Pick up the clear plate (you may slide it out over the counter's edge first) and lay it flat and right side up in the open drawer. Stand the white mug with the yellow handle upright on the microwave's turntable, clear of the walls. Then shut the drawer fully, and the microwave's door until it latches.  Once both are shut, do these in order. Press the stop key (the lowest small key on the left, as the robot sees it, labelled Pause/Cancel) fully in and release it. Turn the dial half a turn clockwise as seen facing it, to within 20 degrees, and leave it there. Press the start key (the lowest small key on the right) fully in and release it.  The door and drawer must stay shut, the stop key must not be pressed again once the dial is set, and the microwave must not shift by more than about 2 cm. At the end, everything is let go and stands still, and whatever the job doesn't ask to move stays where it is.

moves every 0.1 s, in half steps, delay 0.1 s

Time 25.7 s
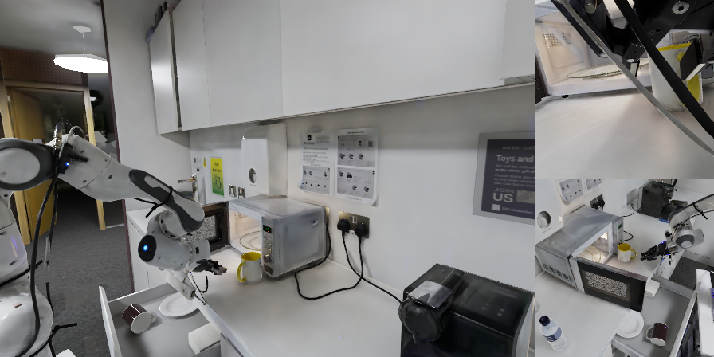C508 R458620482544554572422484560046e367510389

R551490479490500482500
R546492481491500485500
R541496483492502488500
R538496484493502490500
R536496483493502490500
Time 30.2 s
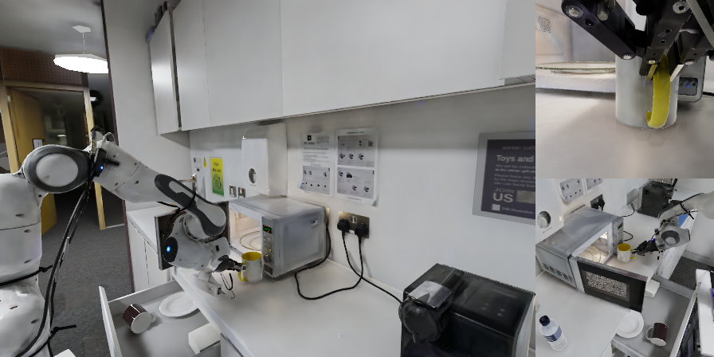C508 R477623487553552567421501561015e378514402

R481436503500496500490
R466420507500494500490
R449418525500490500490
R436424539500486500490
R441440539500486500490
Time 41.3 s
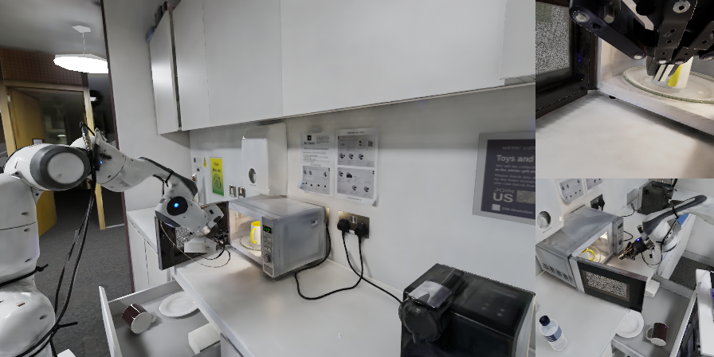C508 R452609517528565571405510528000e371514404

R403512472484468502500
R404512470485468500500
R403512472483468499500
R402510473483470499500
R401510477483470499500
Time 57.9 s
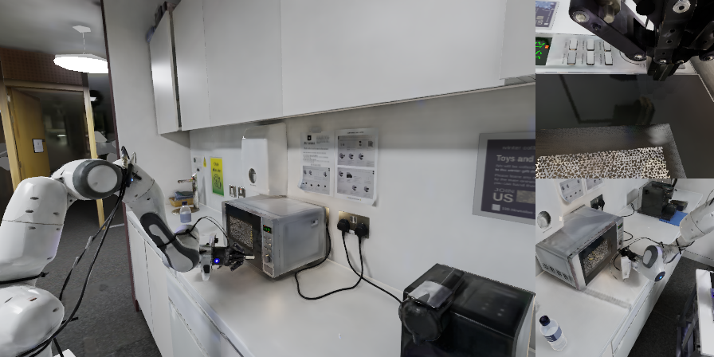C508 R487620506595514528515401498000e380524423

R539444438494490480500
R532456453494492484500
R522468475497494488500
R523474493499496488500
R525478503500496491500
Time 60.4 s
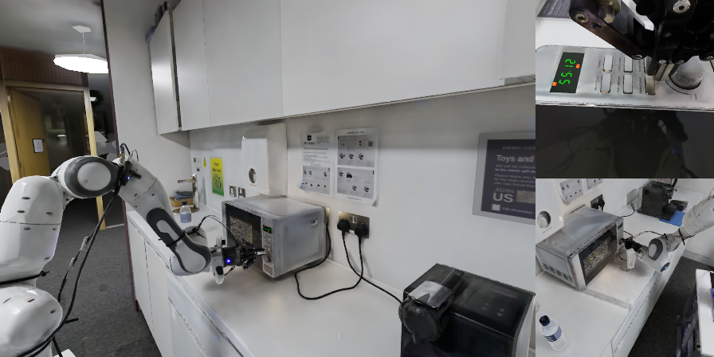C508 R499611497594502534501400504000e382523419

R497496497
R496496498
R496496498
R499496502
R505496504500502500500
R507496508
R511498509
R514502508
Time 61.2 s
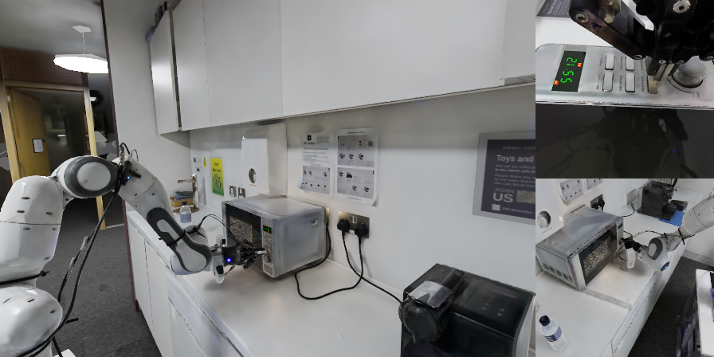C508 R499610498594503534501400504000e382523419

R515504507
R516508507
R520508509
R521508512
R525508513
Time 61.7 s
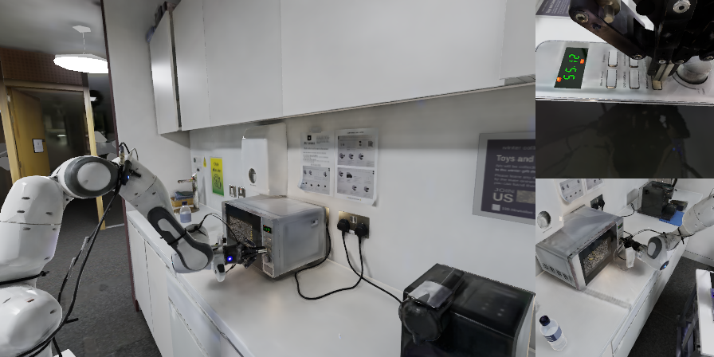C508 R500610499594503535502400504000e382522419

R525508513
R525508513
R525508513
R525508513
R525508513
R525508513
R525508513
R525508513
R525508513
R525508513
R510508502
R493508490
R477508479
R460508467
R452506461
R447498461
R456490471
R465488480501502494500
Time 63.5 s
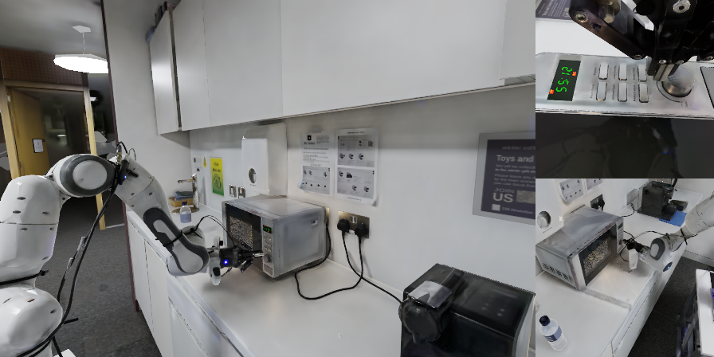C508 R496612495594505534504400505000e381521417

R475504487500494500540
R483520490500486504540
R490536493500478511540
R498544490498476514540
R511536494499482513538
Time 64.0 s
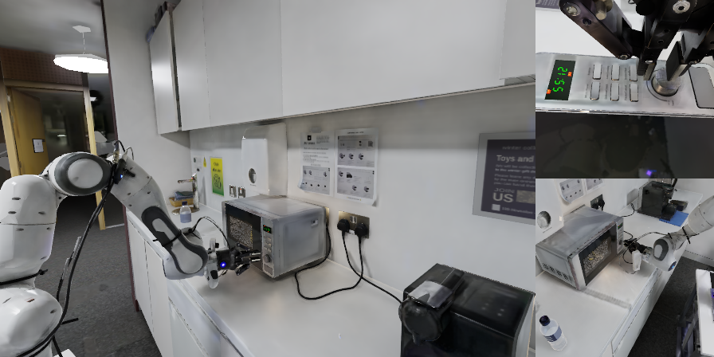C508 R493615494590509542507400506024e381520415

R517526501500490509530
R516518509500496504521
R518514519501498503513
R519514522
R521514521
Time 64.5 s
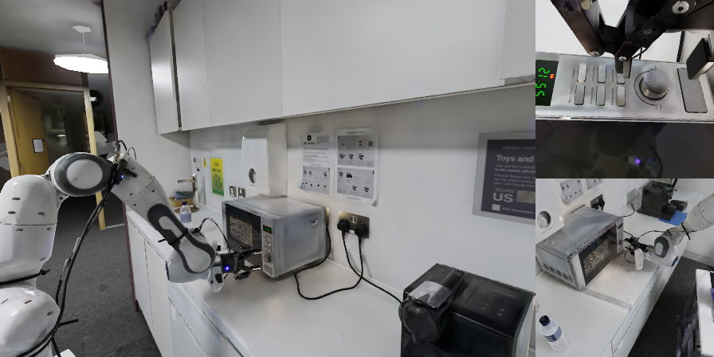C508 R495618493587513547511401506058e383520414

R521512516
R523512517
R523510517
R523510517
R518510515
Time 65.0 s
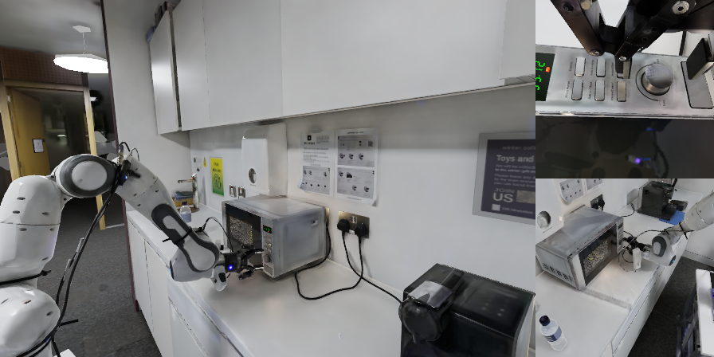C508 R498618495587513547512401506058e384522416

R512510512
R509510509
R507510508
R506510507
R506510507
R506510507
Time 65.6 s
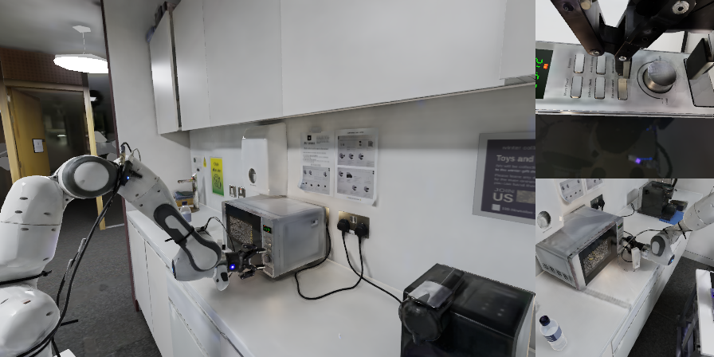C508 R499618496587513547512401506058e385522417

R504508506
R503504503
hold
hold
R498496499
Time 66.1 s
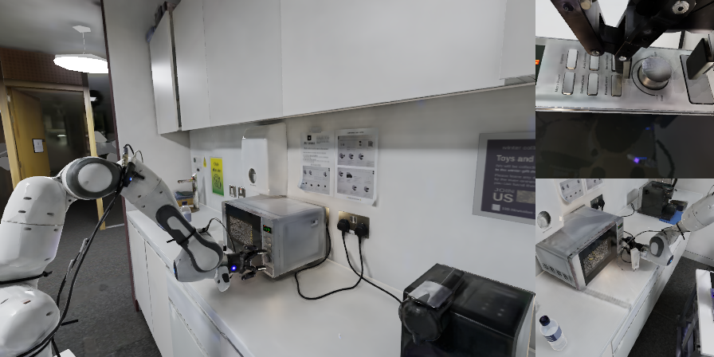C508 R500619497587513548512401506058e385523418

hold
hold
hold
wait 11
R498500499498500499460
R496502498498500499460
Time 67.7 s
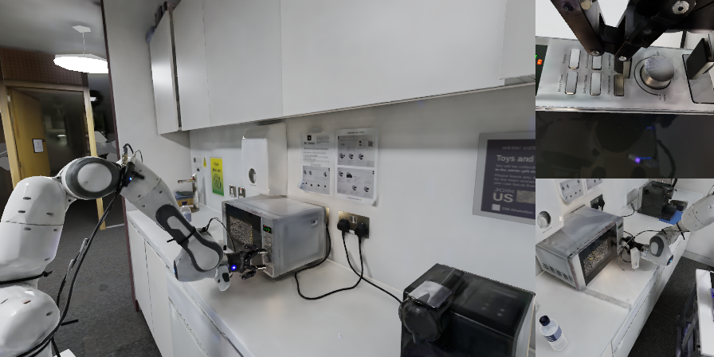C508 R500619497587513548512401506057e385523418

R496502498498500499460
R496502498498500499460
R498500499498500499463
R498500499499500497470
R498500499499500497470
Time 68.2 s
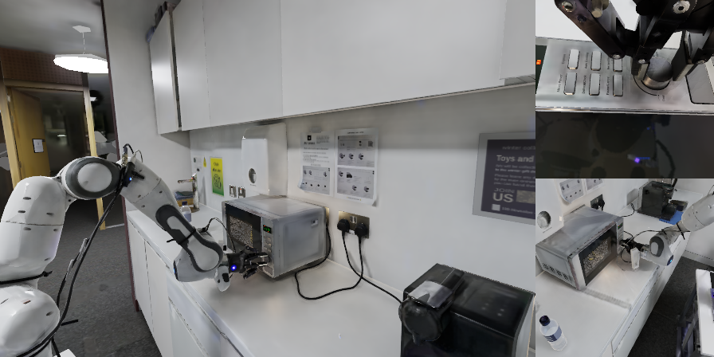C508 R500619497587513548512401506030e385523418

R498500499499500497470
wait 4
R502500501513502506490
R505500504527504514490
R505500504567510537490
R505500504602514555490
R505500504625518567490
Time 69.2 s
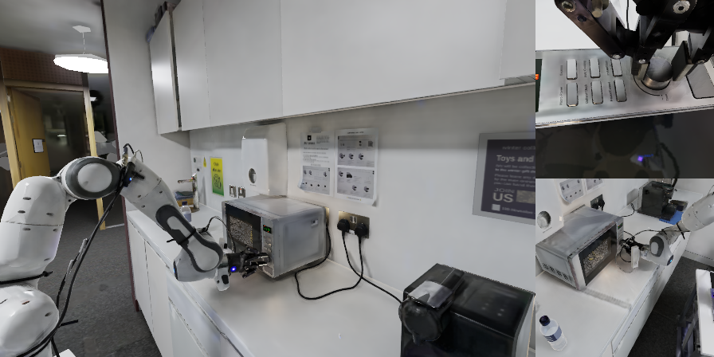C508 R500619497587513548522403488030e386523418

R505500504635520574490
R505500504643520578490
R505500504646522579490
R505500504624516560490
R505498504599512543490
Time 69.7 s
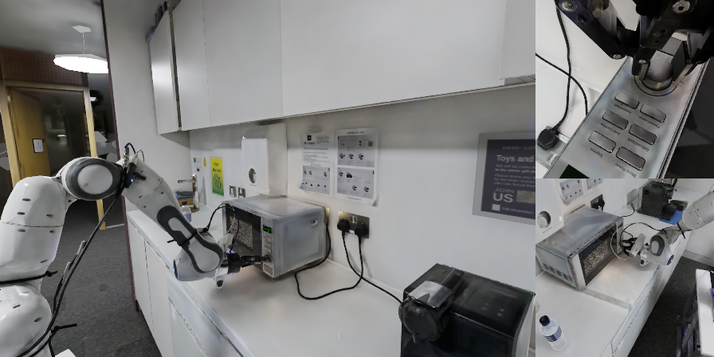C508 R500619497587514548550467420029e388523415

R506498505583508526490
R506498505572508519490
R506498505585508530490
R506498505601508543490
R506498505613508555490
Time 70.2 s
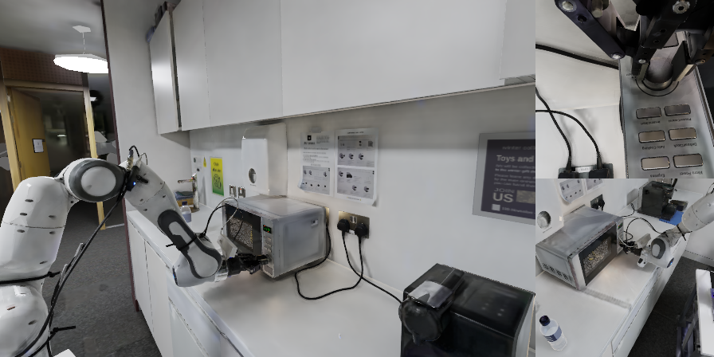C508 R499619496587507549547514413029e390523415

R506498505620508561490
R506500505621508563490
R506500505623508564490
R506500505623508564490
R506500505623506564490
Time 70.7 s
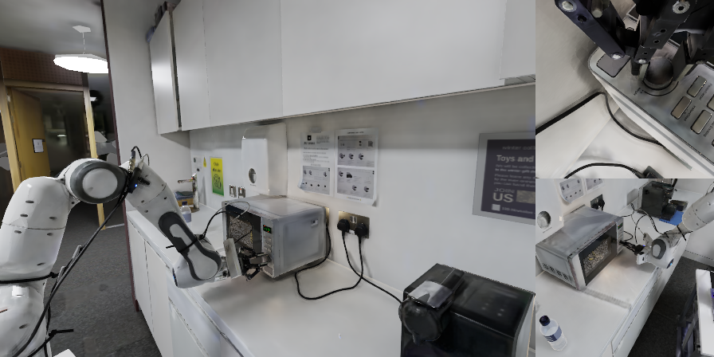C508 R500619496587506548519587454029e392523413

R505498504601506552490e505504504
R504498502582504541490e502504505
R502498501553502524490
R500498500532502512490
R500498500517500506514
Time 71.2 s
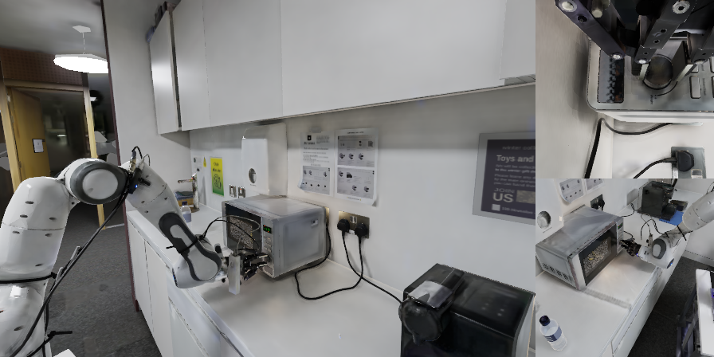C508 R499619496587506549495600496029e392523412

R500498500513500501514
R500498500509500500514
R500500500508500501508
R500502500506500501500
hold
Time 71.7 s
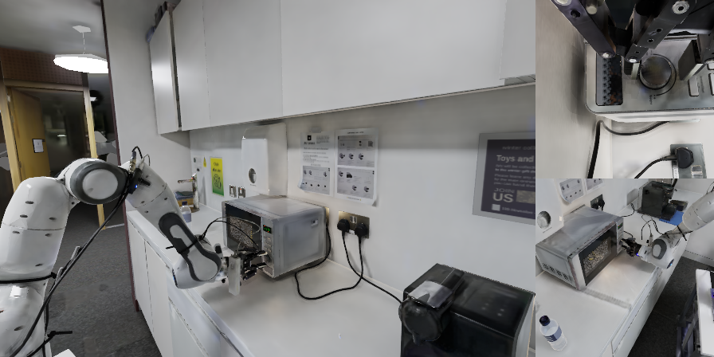C508 R499619496587505549494600500043e392523412

hold
R500504500
R502504501
R502504501
R502504501
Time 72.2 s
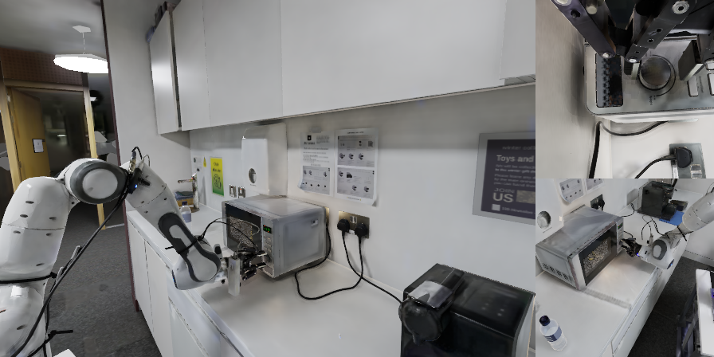C508 R499618496587504549494600502043e392523413

R483502490
R463502481
R464488468500508500460
R472468461498516499460
R493448457499526497460
R510438458497530497469
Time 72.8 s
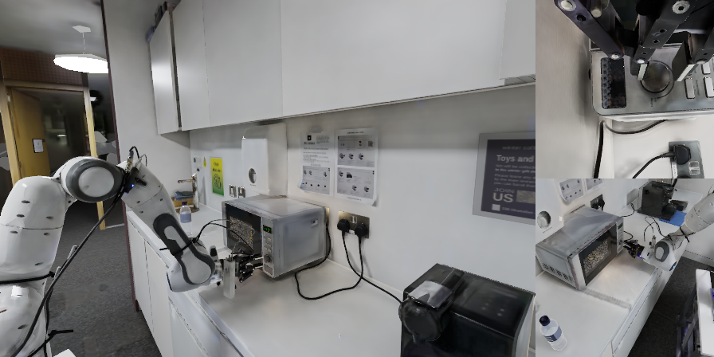C508 R496618493588504547494600503027e390522412

R519450471497526497478
R521466483496520498487
R520482494496514500500
R518490499496510500500
R520494505496508500500
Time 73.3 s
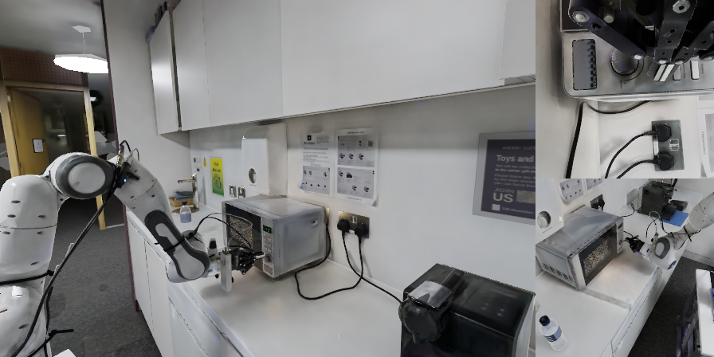C508 R498611489593502537497600504000e386520409

R523498508495508502500
R526500512495508502500
R527504514495508502500
R523508513494508504500
R520512509496506505500
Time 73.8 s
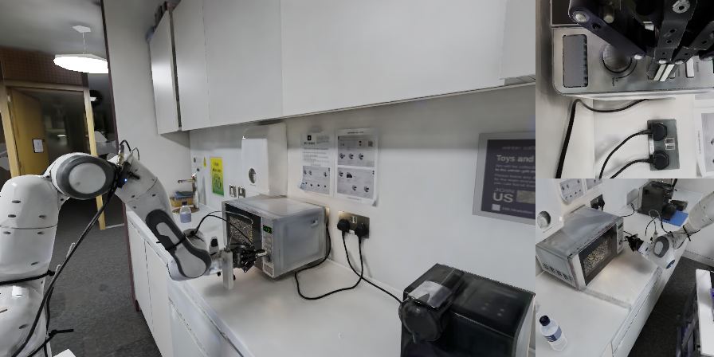C508 R500609490593500536498600504000e387520410

R516512507496506505500
R515510507496506505500
R515510507496506505500
R515508507496506505500
R512510508496504505500
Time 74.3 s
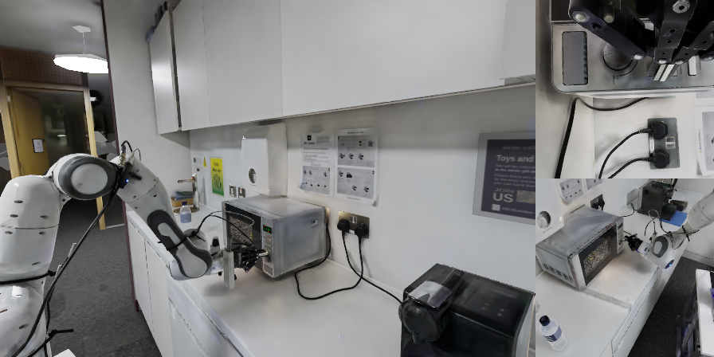C508 R501609490594501535498600504000e387520410

R508508506
R505506504
hold
hold
hold
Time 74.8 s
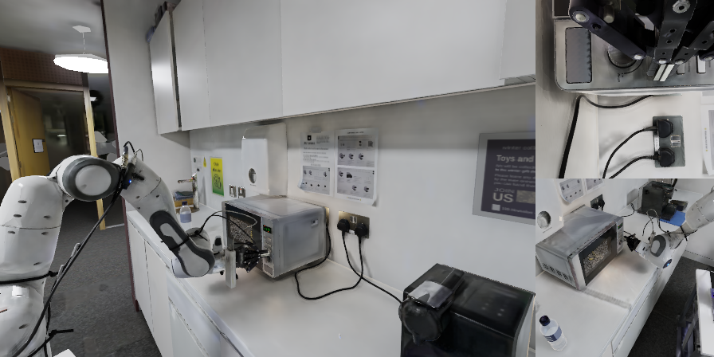C508 R502611491594503534496600502000e389521411

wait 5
R497498497
R499498497
R499498497
R497498497
hold
hold
hold
hold
R502498501
R506498505
R510498507
R513498510
R517498512
R519500515
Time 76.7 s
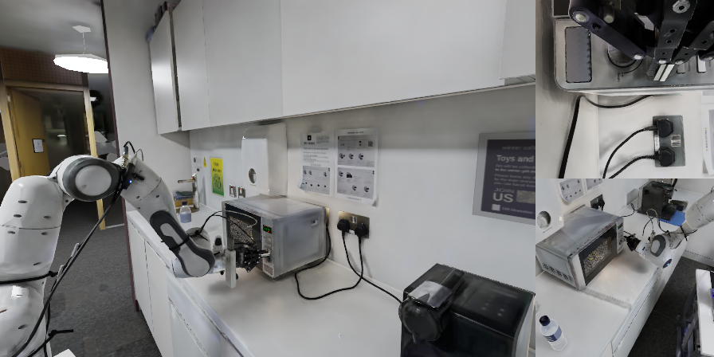C508 R503610491594503534496600502000e389521411

R521502516
R522506519
R524508520
R524510520
R522512519
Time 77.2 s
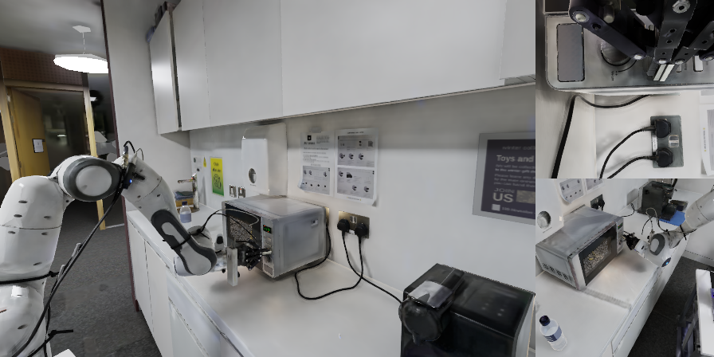C508 R504609492594503534497600502000e389521411

R520512518
R520512518
R520512518
R520512518
R520512518
R520512518
R520512518
R520512518
R520512518
R501510512
R481510503
R460510495
R440506486
R421494475501502498540
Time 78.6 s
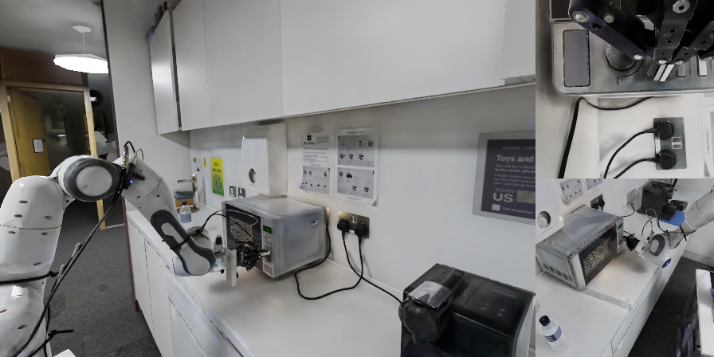C508 R502611492594504534495600502000e388521411

R414482468502502496540
R425476471501502494540
R432474471501500494540
R442476474501502494540
R448478474502502495540
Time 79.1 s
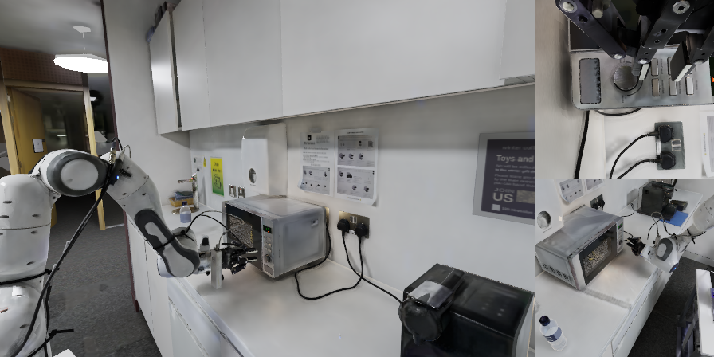C508 R490611489594506534494600501032e382517407

R453480479502502495540
R460480482502500495540
R471482487502500495534
R476482489503502493525
R477484492503502493517
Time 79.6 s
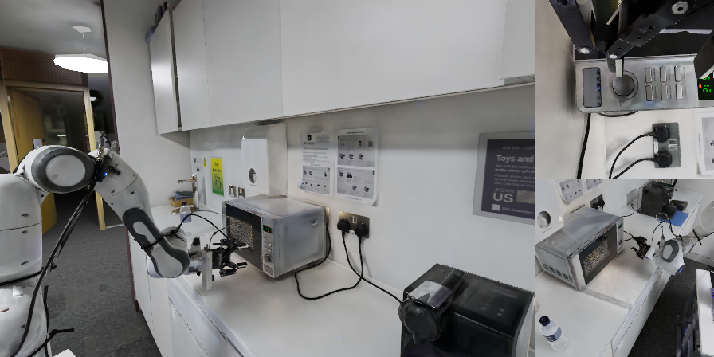C508 R483609486594506534493600501074e377515404

R476484494502502495509
R475484493502502495500
R475482493502502495500
R480482495502500495500
R486484496502500495500
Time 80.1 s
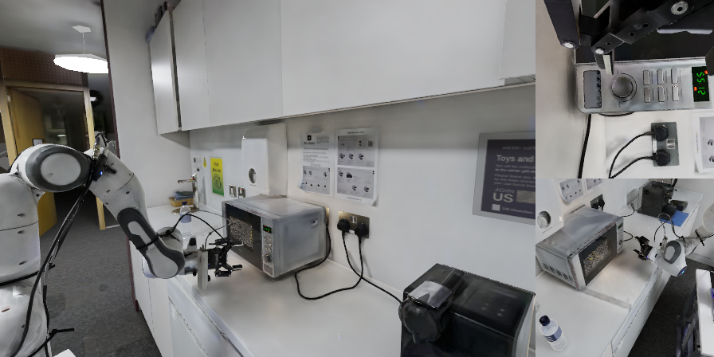C508 R480609485594506534493600501087e375514402

R490486498502500495500
R494488499502500495500
R494488499502500495500
R496490500
R496492498
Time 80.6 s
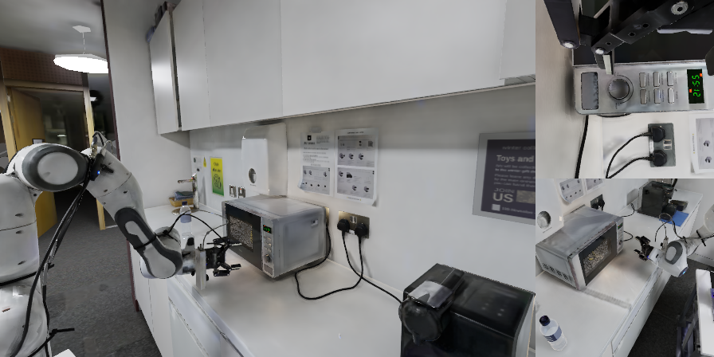C508 R478608485594504534495600501087e374513401

R499496497
hold
hold
hold
hold
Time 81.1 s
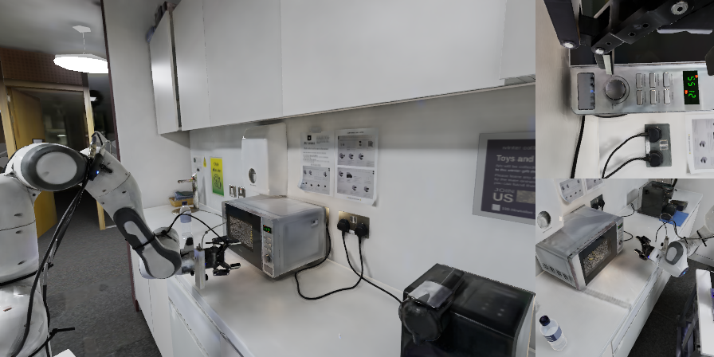C508 R478607484594503534496600501087e373513401

hold
hold
hold
hold
hold
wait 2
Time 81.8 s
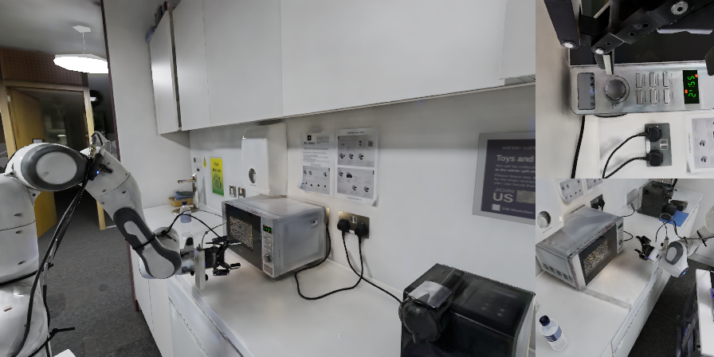C508 R478607484594503534496600502087e373513401

hold
hold
hold
hold
hold
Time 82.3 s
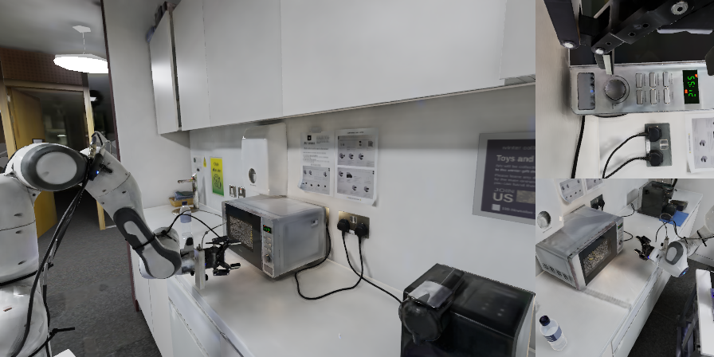C508 R478607484594503534496600502087e373513401

done
